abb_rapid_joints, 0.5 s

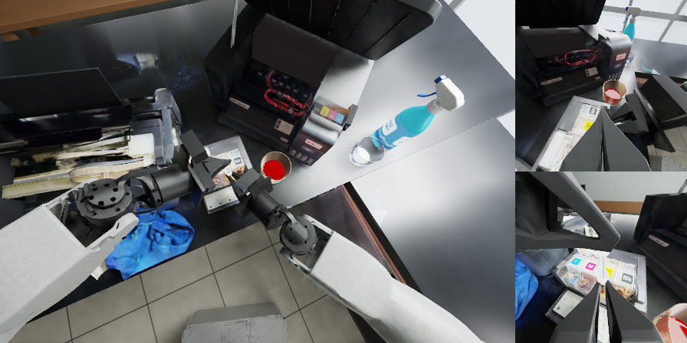R joints -61 -45 76 96 -72 -15 -9, 726 -29 65, 71 61 -34, 65 -76 0, 8. L joints 76 40 -83 -86 77 23 16, 736 -22 135, 42 -80 -43, -86 -50 9, 0. Torso joints -434. Base. Camera 598 -46 535, 28 -10 -96, -7 -99 8
T_ROB_R: MoveAbsJ [-60.9,-44.7,75.6,95.6,-72.1,-14.9,-8.8], vmax, fine, tool0;
T_ROB_R: g_MoveTo 8.0;
T_ROB_L: MoveAbsJ [76.3,40.0,-82.8,-86.0,77.4,23.3,15.6], vmax, fine, tool0;
T_ROB_L: g_MoveTo 0.0;
Set_torso [-433.6];
Set_base [0.0,0.0,0.0];

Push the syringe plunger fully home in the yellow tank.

T_ROB_R: g_MoveTo 0.0;
T_ROB_L: MoveAbsJ [74.4,39.5,-82.1,-85.3,75.6,23.4,16.4], vmax, fine, tool0;
T_ROB_L: g_MoveTo 0.5;
